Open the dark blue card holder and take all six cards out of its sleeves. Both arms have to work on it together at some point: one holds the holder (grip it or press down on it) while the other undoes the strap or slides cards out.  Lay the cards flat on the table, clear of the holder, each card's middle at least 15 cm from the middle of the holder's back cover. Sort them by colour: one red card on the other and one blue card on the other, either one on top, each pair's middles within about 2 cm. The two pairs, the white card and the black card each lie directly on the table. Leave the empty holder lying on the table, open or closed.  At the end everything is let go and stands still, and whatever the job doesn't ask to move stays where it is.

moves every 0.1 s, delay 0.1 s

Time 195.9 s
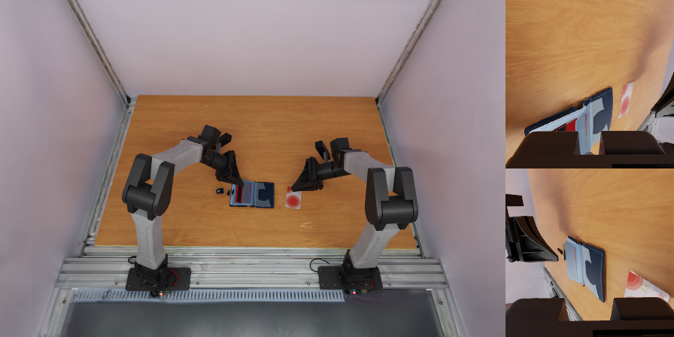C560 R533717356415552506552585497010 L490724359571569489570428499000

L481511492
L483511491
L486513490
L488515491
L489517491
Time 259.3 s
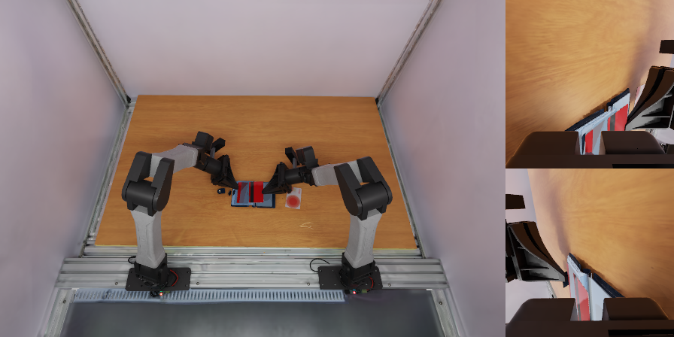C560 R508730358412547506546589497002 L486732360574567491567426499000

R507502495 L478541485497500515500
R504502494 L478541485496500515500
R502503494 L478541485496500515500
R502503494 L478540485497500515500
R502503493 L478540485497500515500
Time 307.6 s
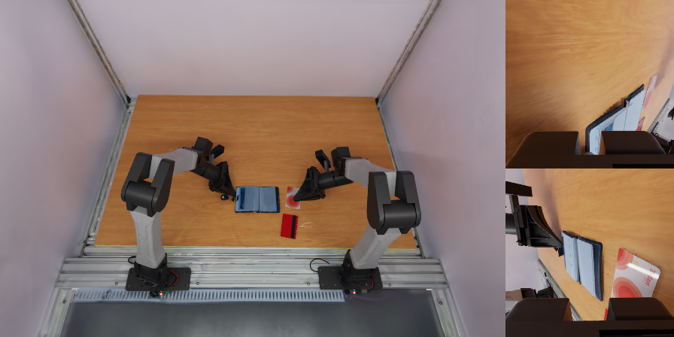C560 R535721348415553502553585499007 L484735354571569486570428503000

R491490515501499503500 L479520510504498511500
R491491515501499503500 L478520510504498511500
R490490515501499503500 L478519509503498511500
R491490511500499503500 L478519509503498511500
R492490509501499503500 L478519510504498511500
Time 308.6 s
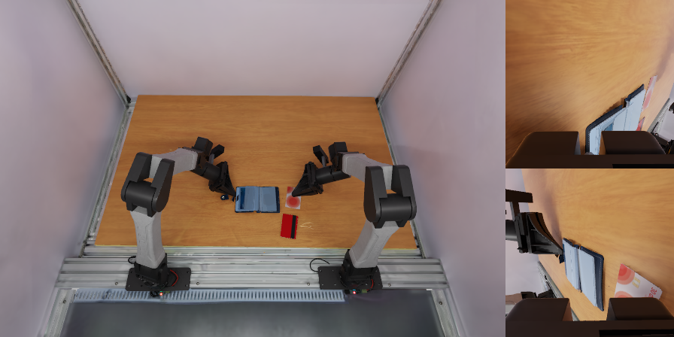C560 R534721352415553502553585500007 L484735354571569486570428503000

R494492502500499503500 L479520510504498511500
R496495500 L479519510504498511500
R499497500 L478519509503498511500
L478519509503498511500
L479520510504498511500
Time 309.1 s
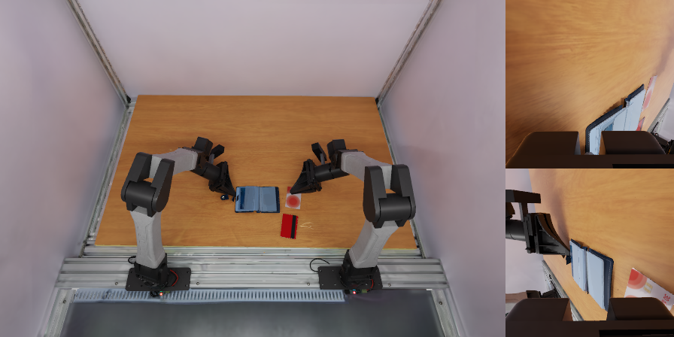C560 R532719353414551501551586501007 L484735354571569486570428503000

L479520510504498511500
L478519510503498511500
L486515504504497507500
L495510500505496503500
L496504499504496501500
L496498501502496502500
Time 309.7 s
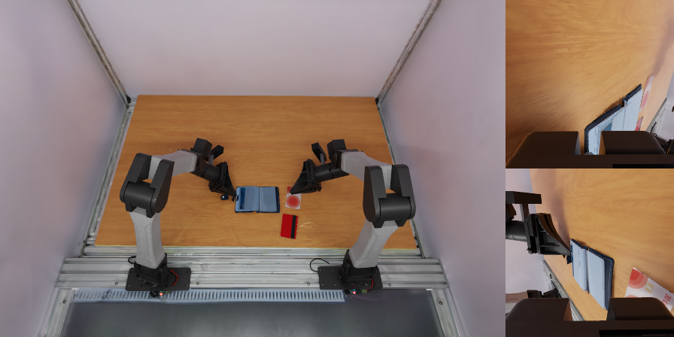C560 R532718353414551501551586500007 L484735354573567488568426502000

L495487502501497503500
L495476502501497503500
L496476504503498502500
L499478510506498500500
L506477507507499499500
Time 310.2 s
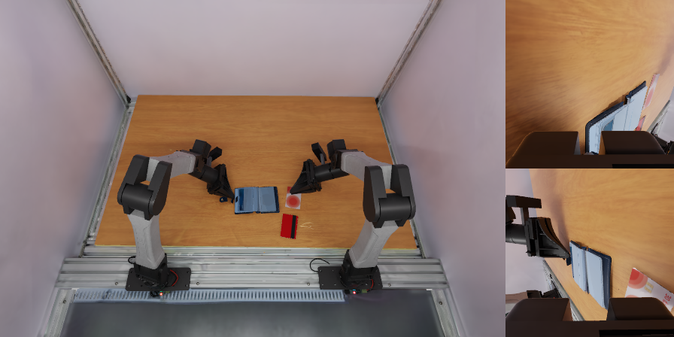C560 R532718353414551501551586500007 L483734351571570486571430507000

L511476503507499498500
L513475500507499497500
L515477503505498496500
L515478507505498495500
L515479508504498495500
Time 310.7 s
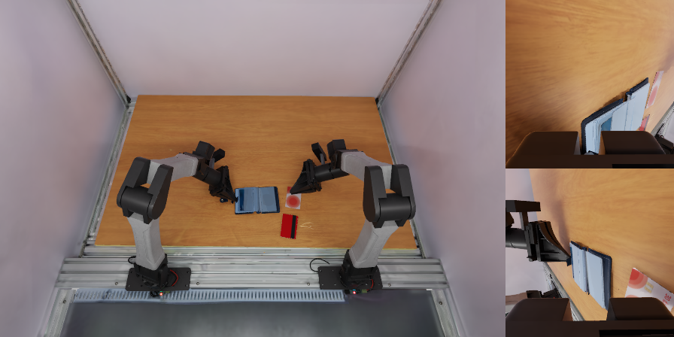C560 R532718353414551501551586500007 L485735349568572488573432504000

L514481508504498495500
L513484508504498495500
L512487507504499495500
L510488506503499496500
L508488506503499496500
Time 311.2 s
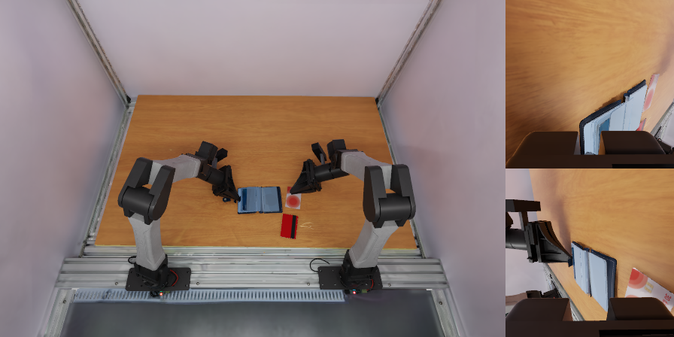C560 R532718353414551501551586500007 L487734350569571489572431504000

L507488506503499497500
L506488505503499497500
L506488505503499497500
L506488505503499497500
L506488505503500497500
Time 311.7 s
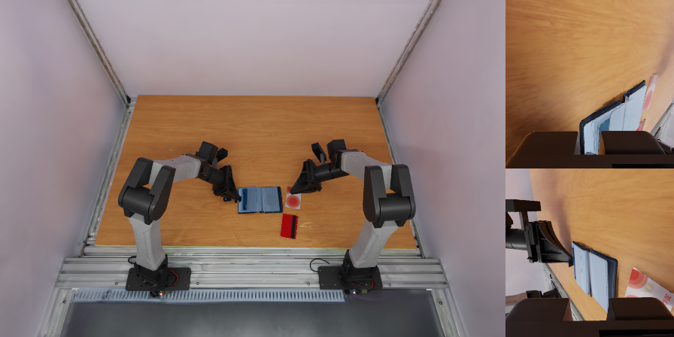C560 R532718353414551501551586500007 L488734350570571490572430504000

L506488505503500497500
L506488505503500497500
L506488505503500497500
L506488505503500497500
L502488507503500497500
L498489509503500497500
L495489510503500497500
L492489512503500497500
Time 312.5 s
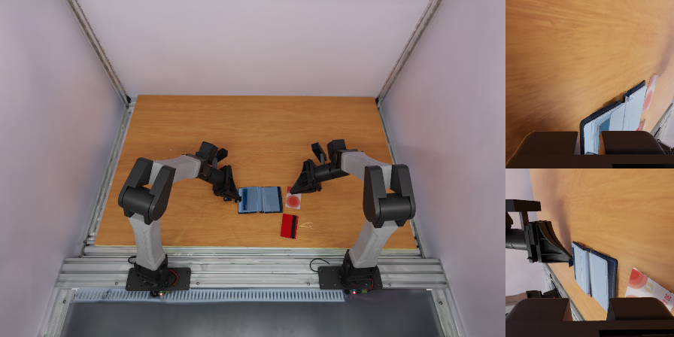C560 R532718353414551501551586500007 L488735350569571490572431505000

L491489513503500496500
L489489516504500496500
L489489518505500496500
L489490520505499497500
L490490520506499497500
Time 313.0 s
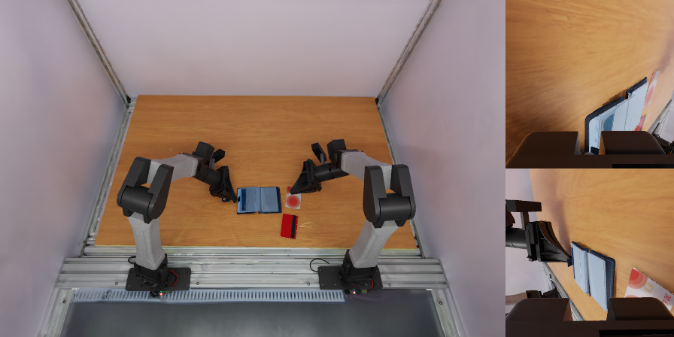C560 R532719353414551501551586500007 L485734349570570487571430505000

L490490521506499498500
L489491522506499498500
L489491523507499498500
L491492522507498499500
L492492521507498499500
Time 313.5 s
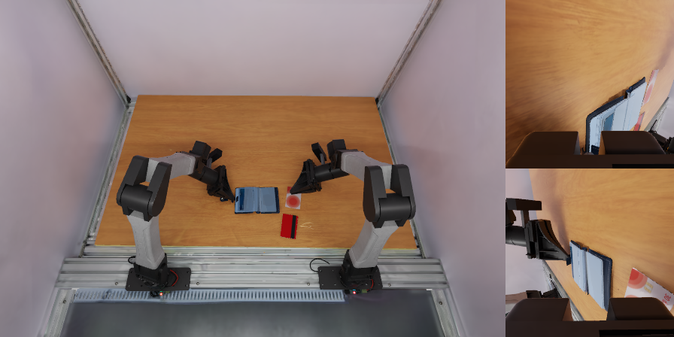C560 R532719353414551501551586501007 L482734350571568486570429506000

L494492521507498500500
L494492521507498500500
L494492521507498500500
L494492521507498500500
L495492518506498499500
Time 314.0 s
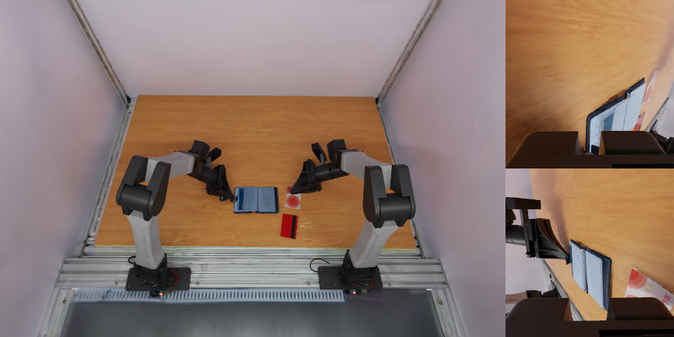C560 R532719353414551501551586501007 L482734351571569486570429505000

L497493516506498499500
L498493516505498499500
L499493514505499499500
L500494509504499499500
L502495503
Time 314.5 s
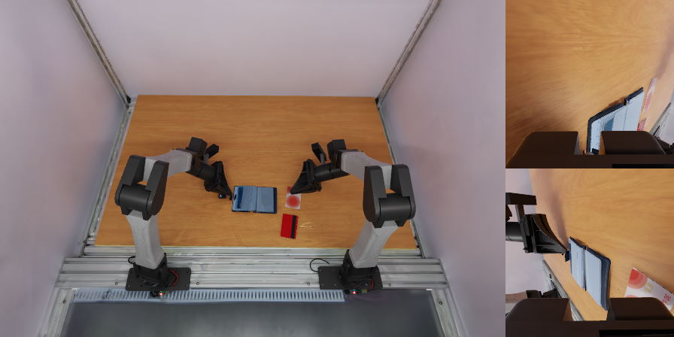C560 R532719353414551501551586501007 L480734355571570491571429503000

L503496499
L503496499
L503496498
L502496498
L502496498
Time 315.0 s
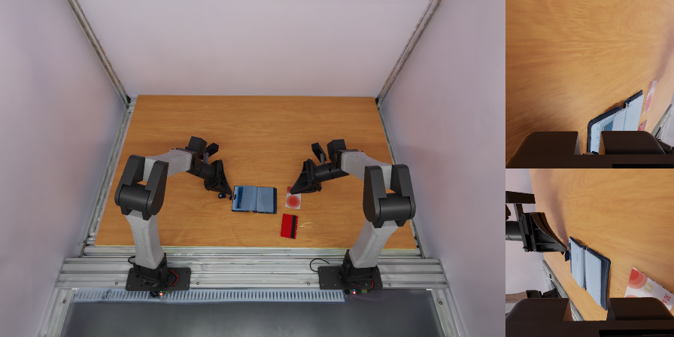C560 R532719353414551501551586501007 L480734356571570492571429502000

L502496497
L502496497
L502496497
L502496498
L502496498
L502496498
L502497498
L501497498
L501498498
L500498499
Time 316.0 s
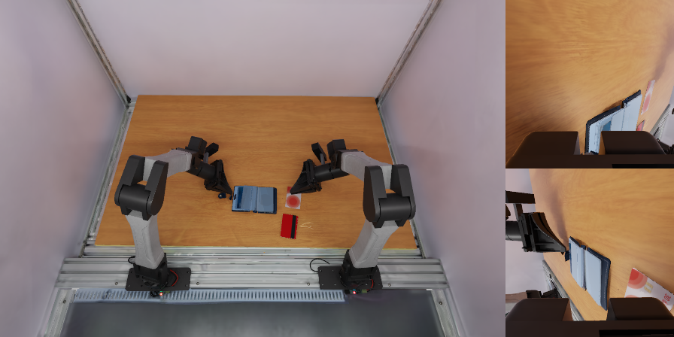C560 R532719353414551501551586501007 L480733356571570492570429503000

hold
hold
L500501498
L505495496499504500500
L510489493499507500500
L516489494502506500500
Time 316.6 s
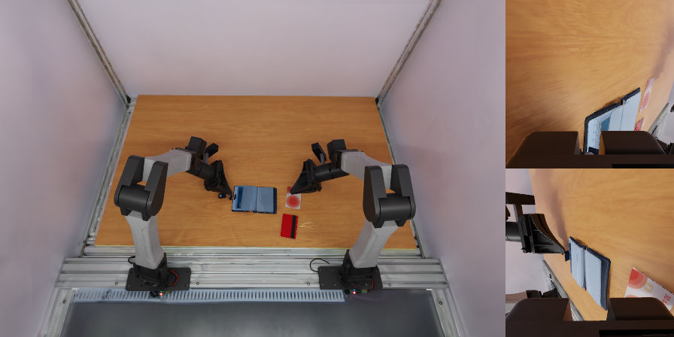C560 R532719353414551501551586501007 L480732353571570489570429505000

L522490499506505499500
L517496501506503499500
L511503501503500500500
L504506501
L501506498
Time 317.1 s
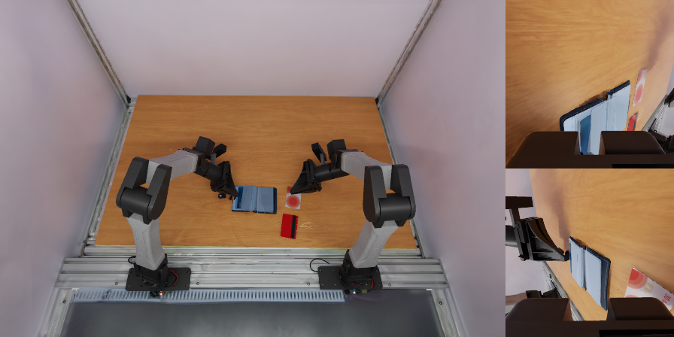C560 R532719353414551501551586501007 L486730352572569488569428498000

L501507499
L501509500
L500511500
L499513499
L501512499499500503500
